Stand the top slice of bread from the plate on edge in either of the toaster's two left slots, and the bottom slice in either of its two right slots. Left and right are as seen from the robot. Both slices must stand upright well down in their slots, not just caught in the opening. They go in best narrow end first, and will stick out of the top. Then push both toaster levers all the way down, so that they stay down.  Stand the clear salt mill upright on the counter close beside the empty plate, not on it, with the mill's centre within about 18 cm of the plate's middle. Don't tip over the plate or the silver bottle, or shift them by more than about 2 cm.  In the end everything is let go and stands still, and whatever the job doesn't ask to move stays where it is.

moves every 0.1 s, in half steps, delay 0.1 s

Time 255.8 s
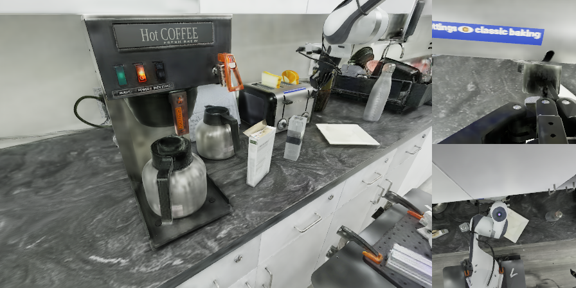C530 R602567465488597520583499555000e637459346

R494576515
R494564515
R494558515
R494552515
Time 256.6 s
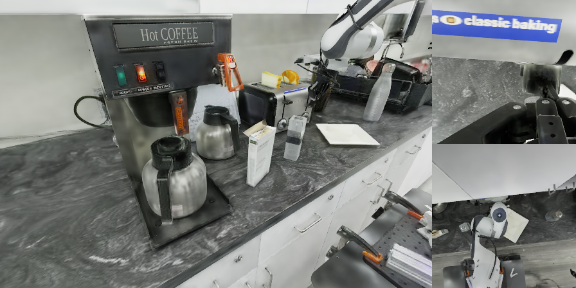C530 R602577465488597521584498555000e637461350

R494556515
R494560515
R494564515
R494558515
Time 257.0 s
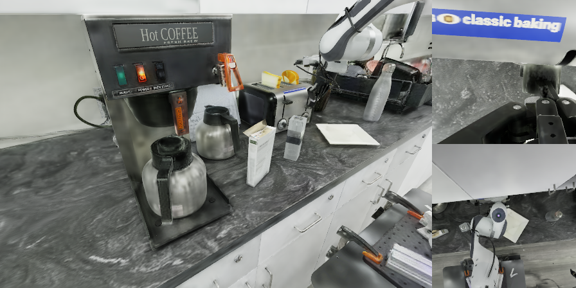C530 R602579465489597521584498554000e635461351

R494550515
R493534516
R500500500500500500500
R500500500
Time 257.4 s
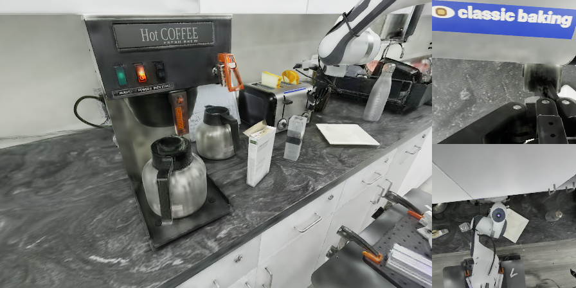C530 R602581465489597521584498554000e635461351

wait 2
R492462494500496500500
R483426488503494499500
R468402479503490499500
R453392473503488499500
R438408466503486499500
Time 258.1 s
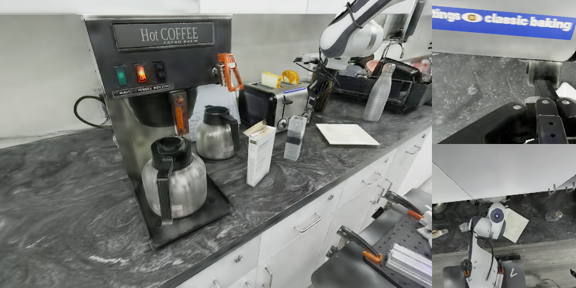C530 R600573463489597521583497556000e635460347

R428430464503486499500
R442458473503490499500
R439478471502490496500
R435490469502490496500
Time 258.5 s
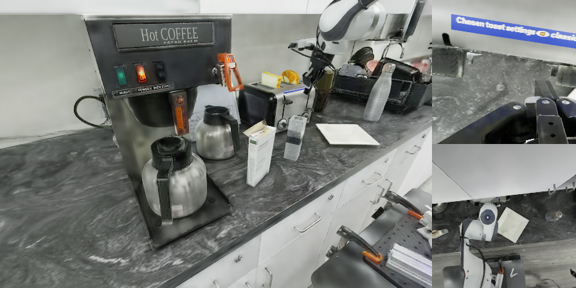C530 R589561457487597523578496562000e636457339

R431494468501490498500
R433498468501492498500
R443500475503492499500
R454502480503494499500
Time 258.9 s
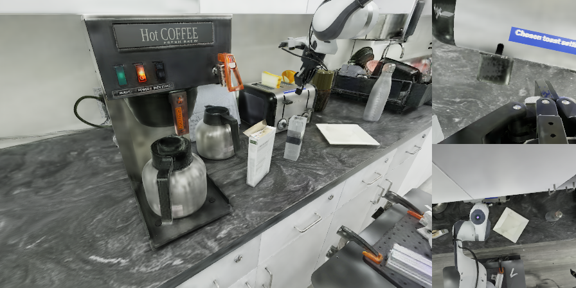C530 R578560452487597522575495566000e634457337

R464504487
R476504494
R481508498
R484512502503498499500
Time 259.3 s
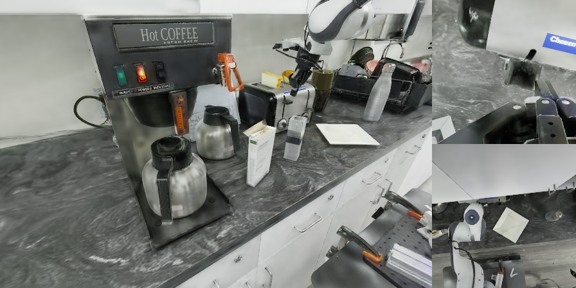C530 R574561450487597522574495567000e634457337

R483516504
R481518505
R479520508
R478522510
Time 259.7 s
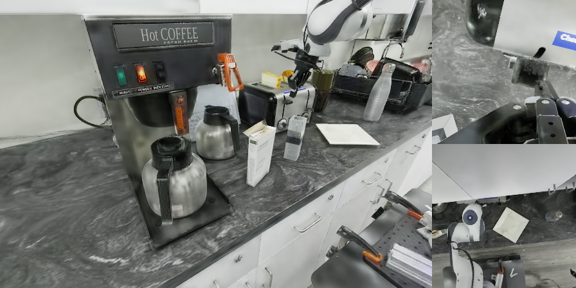C530 R573562448488597522573494568000e633457336

R481520514
R483516514
R486514516
R486510516
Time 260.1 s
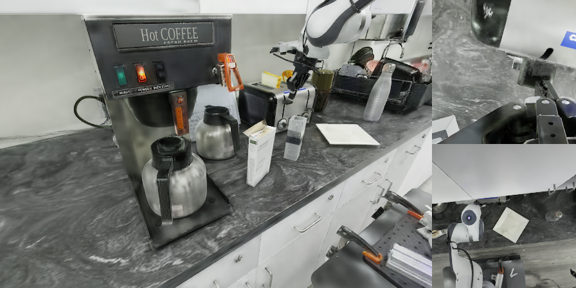C530 R573563448488597522573494568000e633457337

R486510516
R486510516
R488510512
R492508509
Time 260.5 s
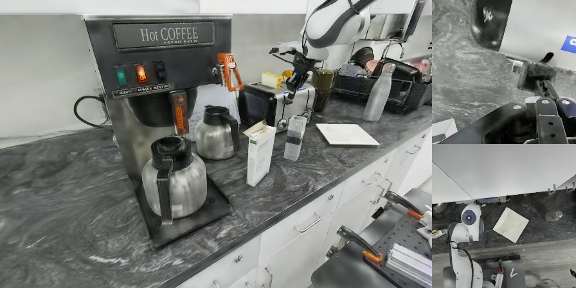C530 R572564449487597523573493568000e633457338

R494502508
R495498507
R498494505
R498494504
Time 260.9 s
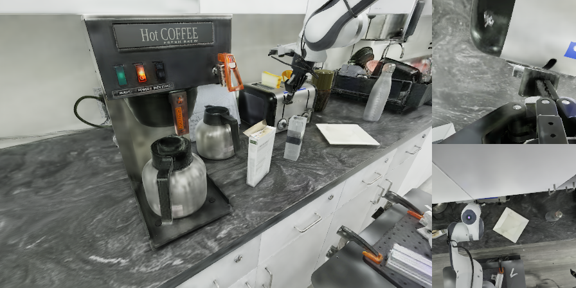C530 R571565450487596523573493568000e632458339

hold
hold
hold
R502502496
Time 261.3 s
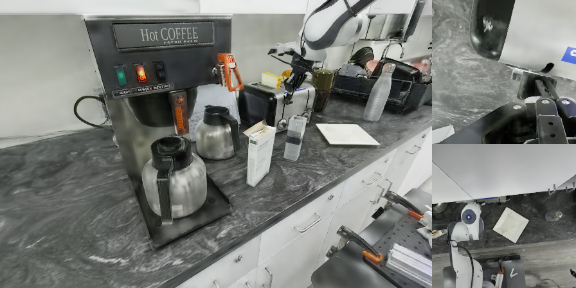C530 R571565450487596523573493568000e632458339

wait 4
R501516498500496500500
R500530500501492498500
R500548500501492498500
R499558502503492499500
R499566502504492500500
R499570502504492500500
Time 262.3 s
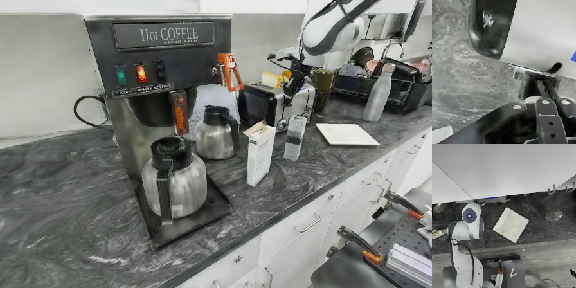C530 R571571450487597522572494569000e631459342

R500554500504492500500
R500550500504494502500
R500542500504494502500
R502540496
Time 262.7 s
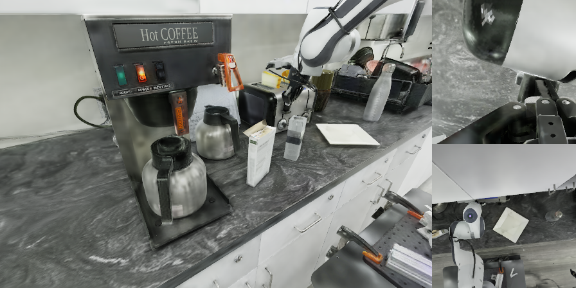C530 R570576451487597522572493570000e630460345

R504548495
R504552495e481510514
R505554493e477510514
R505552493501494498500
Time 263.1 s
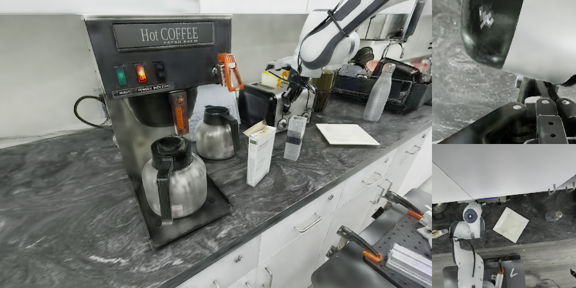C530 R570577451487596523572493569000e629460346

R505552493500492500500
R505550493500492500500
R504540495502492501500
R507538494502490501500
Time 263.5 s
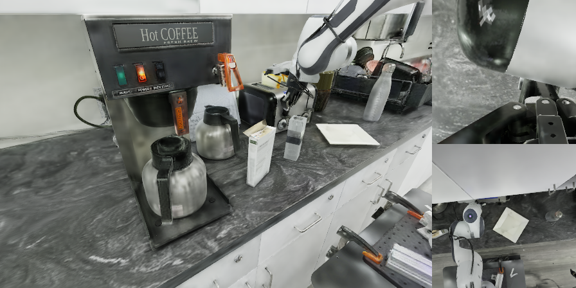C530 R570581451488597523573493568000e627461347

R507538494502490501500
R507538494500490500500
R507538494501490498500
R507536494501490498500
R507536494501490498500
R507538494501490498500
R507536494501490498500
R507536494501490498500
R511504485501490498500
R515472476501490498500
R517450466502488501500
R520428459501488503500
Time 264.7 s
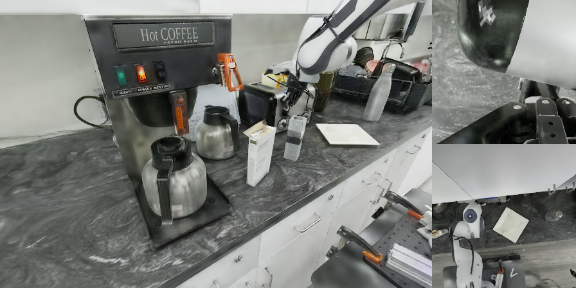C530 R570581451487596523573493568000e628461346

R521406437502484505540
R520392415503480508540
R515392391504474511540
R512396372503472512540
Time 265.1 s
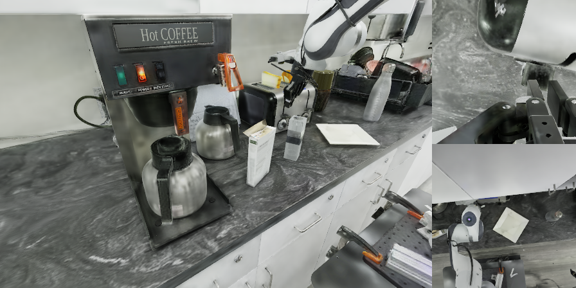C530 R570569446485596523572495569017e632457338

R515422367503472512540
R517444368504472511540
R518468388505474509540
R521488391505476509534
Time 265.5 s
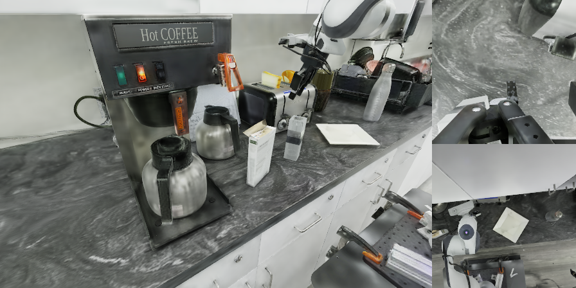C530 R570557431478595522567498574052e641455322

R522500396505478509525
R521506402506480507516
R519504427506482507507e532510422
R516502439508482506500e525512428
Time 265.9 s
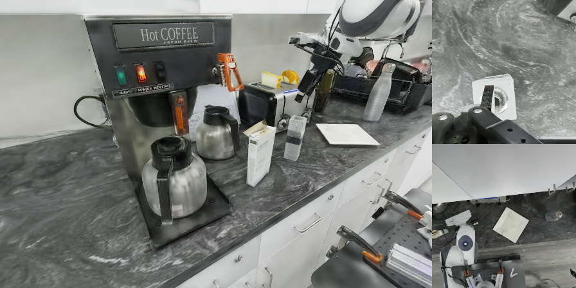C530 R571557418475595520564501577082e647455311

R515502450508484506500
R519504456509484504500
R519504462509486504500
R519502467509486504500
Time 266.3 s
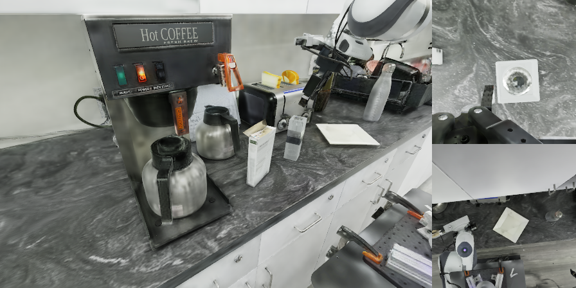C530 R572558410473594519562502578082e650456305

R515500471511486505500
R514500473511486505500e511512450
R511500474509486504500e508512451
R513500475509486504500
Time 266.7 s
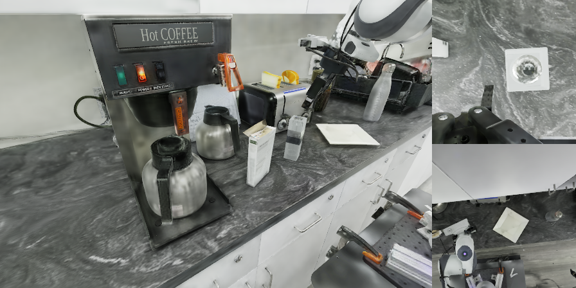C530 R572558407472594519562503579082e651457302

R516500483510488502500
R516500489510488502500
R516498494510488502500
R514498497510488502500
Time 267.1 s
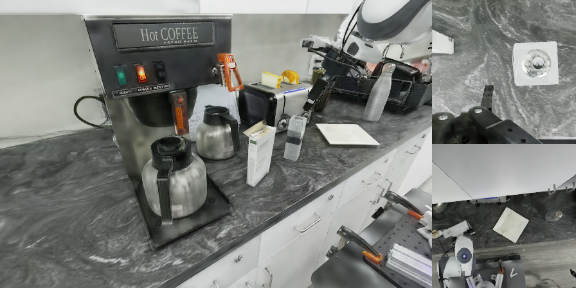C530 R572558404471594519561503579082e652457299

R513498499510488502500
R513498499510488502500
R512500499508488501500
R510498498506490501500
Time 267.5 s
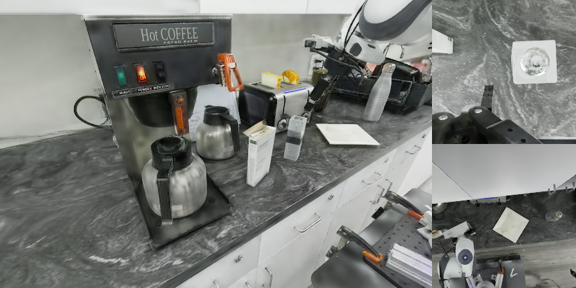C530 R573558404470593520560502580082e652458298

R505498498504492500500
R500498500503494499500
hold
hold
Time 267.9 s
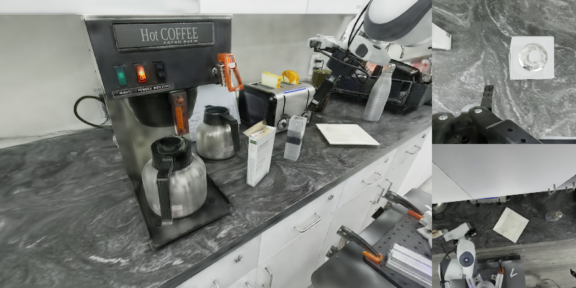C530 R574558404469593522557500582082e653458296

hold
hold
hold
hold
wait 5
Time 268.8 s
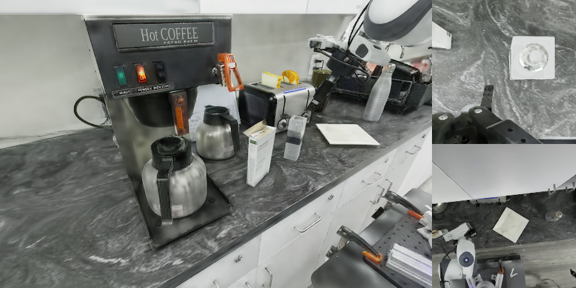C530 R574558404469593522557500582082e653458296

hold
hold
hold
hold
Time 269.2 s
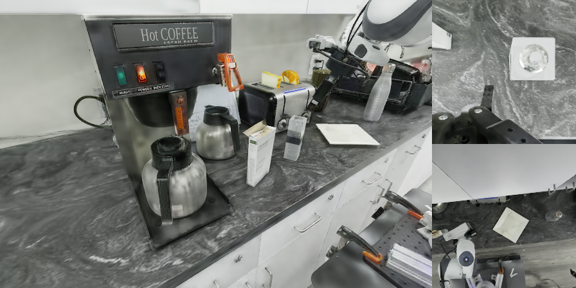C530 R574558404469593521557500582082e653458296

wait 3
R492520503
R483542508
R475560513500502500500
R468572512
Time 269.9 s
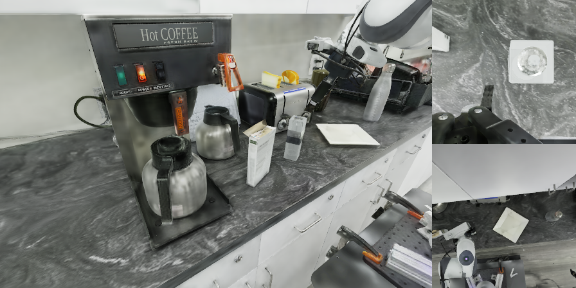C530 R573560405469593522557500582082e651457299

R467574510
R470570509
R472566510
R472562510
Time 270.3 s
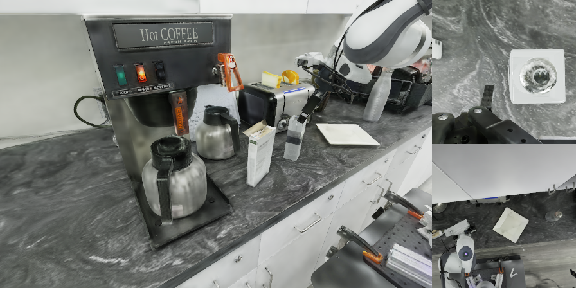C530 R570571408470593522559500581082e645455309

R474548508
R478534506
R481520505
R484510502
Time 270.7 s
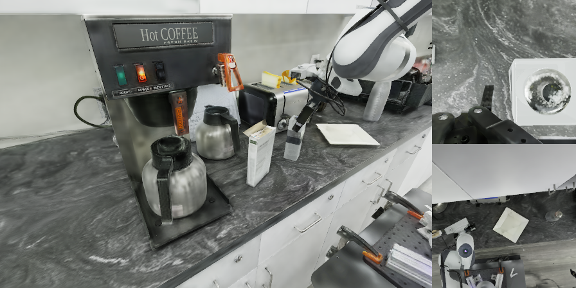C530 R568578409470593521559500581082e641454316

R487504499502498501460
R490500498502498501460
R493498497502498501460
R493498497502498501460
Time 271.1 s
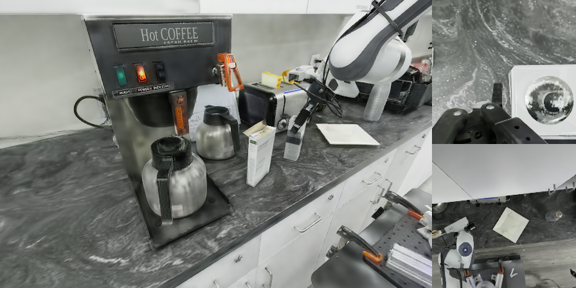C530 R567579410470593521559501581064e640454318

R493498495502498501460
R493500495502498501460
R495500496502498501460
R497500497502498501460
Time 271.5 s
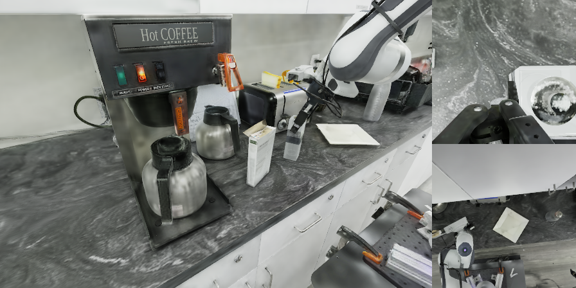C530 R566579410470593521558500581046e640454318

R499500497502498501460
hold
R504500500
R504500500
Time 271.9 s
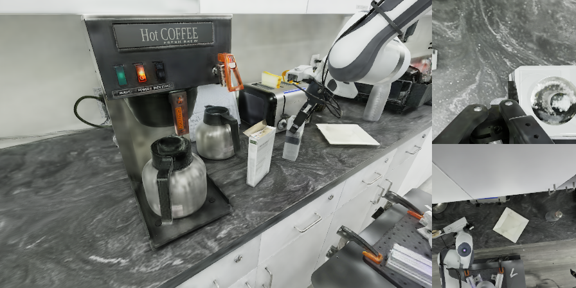C530 R565579409469593522558500582046e639454318

R505500498
R505490498
R505480498
R511458505
R516436509
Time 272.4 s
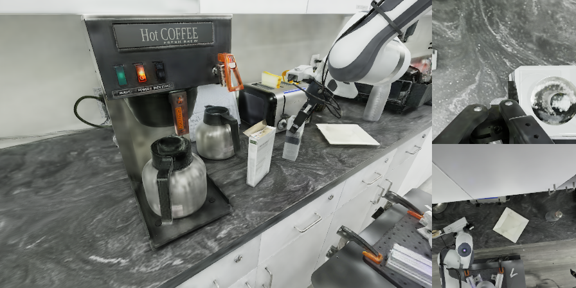C530 R565578409469593522558500582046e640454318

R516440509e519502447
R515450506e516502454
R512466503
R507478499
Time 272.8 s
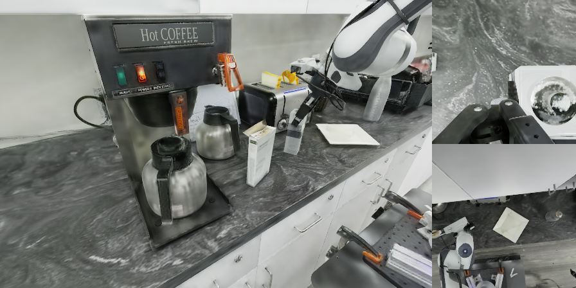C530 R567572411469592523558499581046e642455313

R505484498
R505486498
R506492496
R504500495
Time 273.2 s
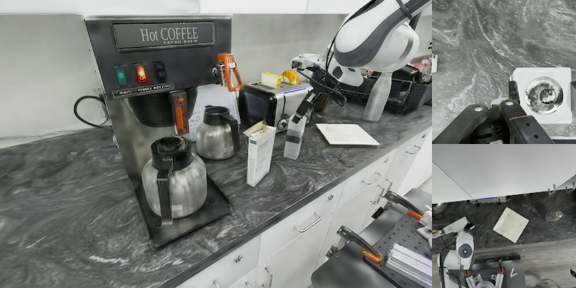C530 R567570411468592523558499581045e642455312

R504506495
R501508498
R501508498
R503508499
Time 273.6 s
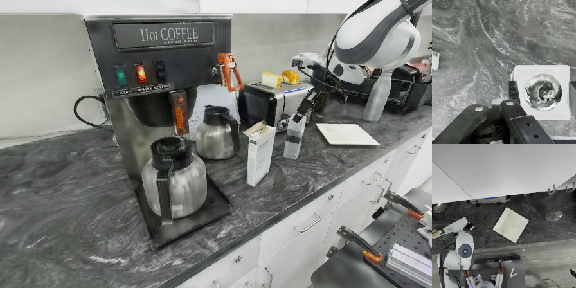C530 R567569411469592522558500582045e643455310

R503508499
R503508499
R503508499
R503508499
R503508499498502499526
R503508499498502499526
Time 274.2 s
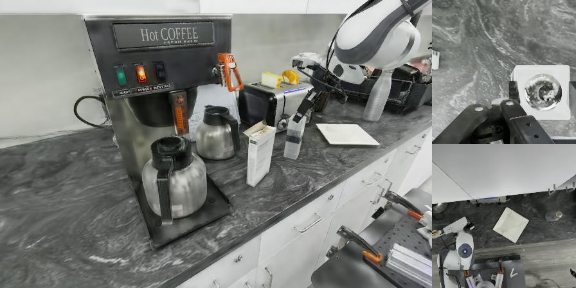C530 R567569411469592522557499582045e642455311

R503508499498502499526
R500504504500502500518
R497496507501502503509
R495490507
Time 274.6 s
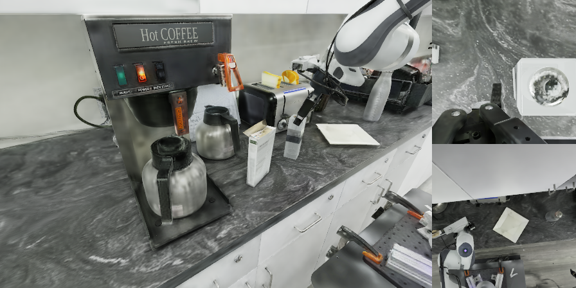C530 R568572410470593520557500582071e642455311

R494490508
R494490508
R495490507
R496492505
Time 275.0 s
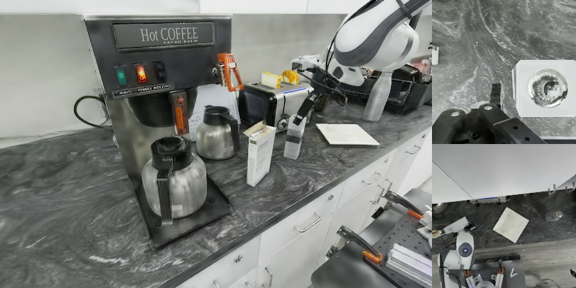C530 R568571410470593521557500582071e642455311

R497494501
R498498499
hold
R496518498
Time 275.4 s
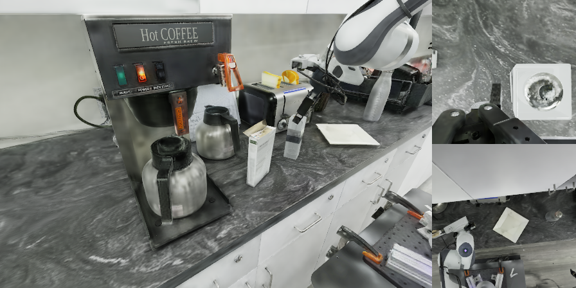C530 R568571411469593522558500582071e642455312

R495538498
R495552498
R496564498
R500554500
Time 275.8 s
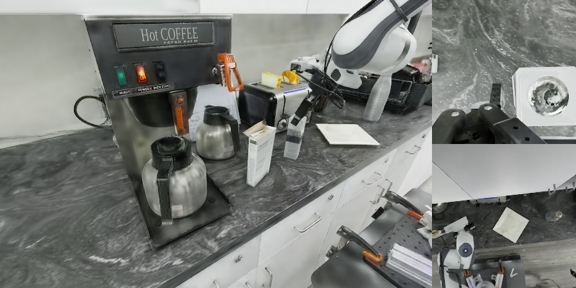C530 R567573411468592522559501581071e641455314

R502540501
R503524499501496498460
R503514499501496498460
R503508499501496498460
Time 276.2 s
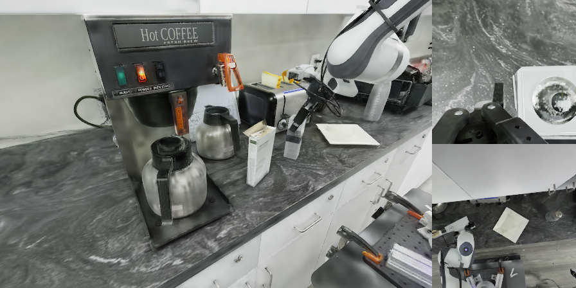C530 R567578411469592522559501580058e639454318

R503508499501496498460
R503508499501496498460
R503508499501496498460
R503508499501496498460
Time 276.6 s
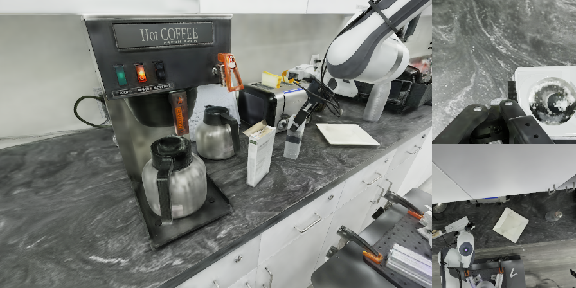C530 R567578411469592522559501581046e639454318

R503508499501496498460
R503508499
R503508499
R503508499
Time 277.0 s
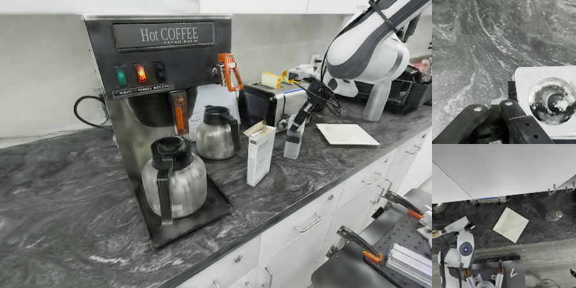C530 R566578411469592522558500581046e639454318

R503508499
R503508497
R503508497
R503500497
R503490497
R508472501
R512452507
R512452507
R510454507
R505458502
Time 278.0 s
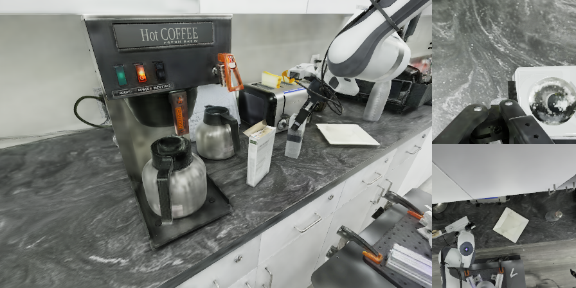C530 R567577412469593522558500582046e639454317

R502464501
R502466501
R502468501
R502470501
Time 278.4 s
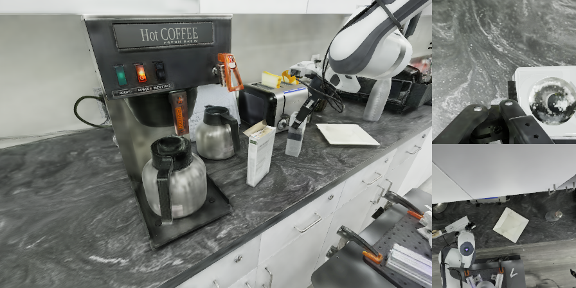C530 R568575412469593522557500582046e640454316

R501478498
R499490497
hold
R499506497
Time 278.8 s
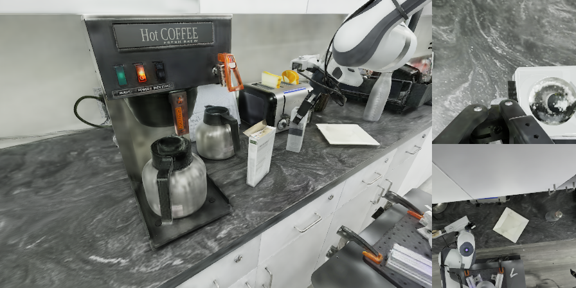C530 R568571412469592522557500582046e642455313

R498508499
R498508499
R500508500
R500508500
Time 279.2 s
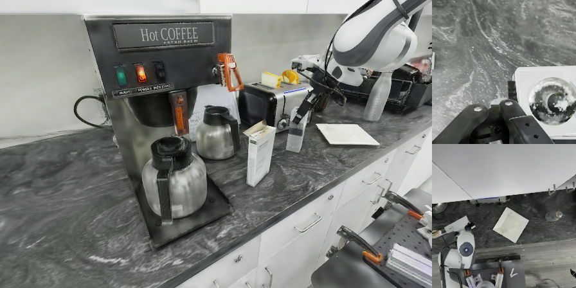C530 R568571412469593522558500582046e642455313

R502508501
R499506502
R499504502
hold
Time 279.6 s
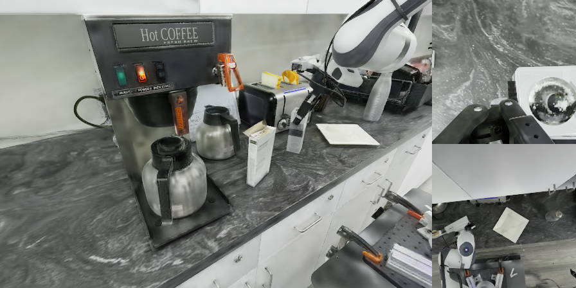C530 R568572411469593521558500582046e641455313

hold
R498498504
R498498504
R498498504
hold
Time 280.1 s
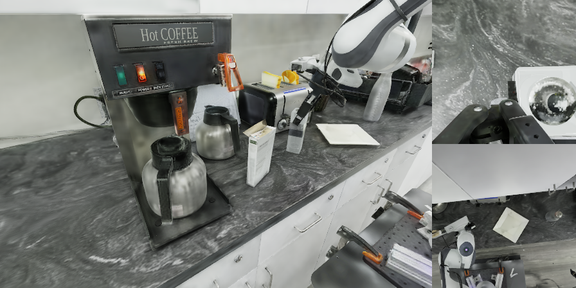C530 R568572412469593521558500582046e641455313

hold
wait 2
R522494520
R544486539
R543486541
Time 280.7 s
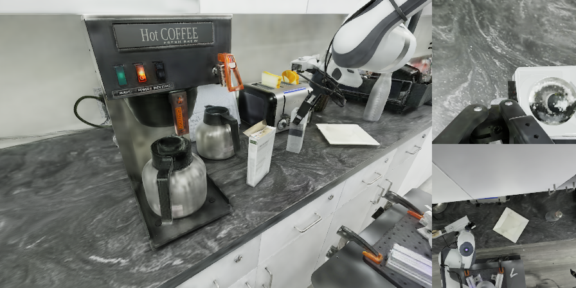C530 R570572413470593522559500581046e641455314

R555484550
R559484554
R551488544
R555492550496496500490
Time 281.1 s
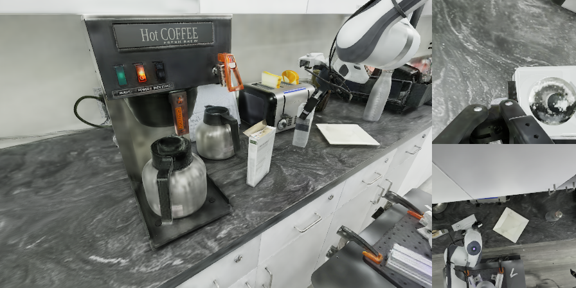C530 R577571420470592524560499580046e642454315

R557498553496494500490
R553500549496494500490
R556504553496494500490
R552506551494494499490
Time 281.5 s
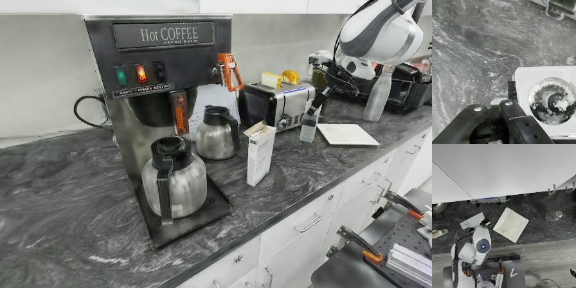C530 R587570429470592525560498580046e643454318

R547506547493494501490
R537514540495494502490
R528518532495496502490
R518520523495496502490
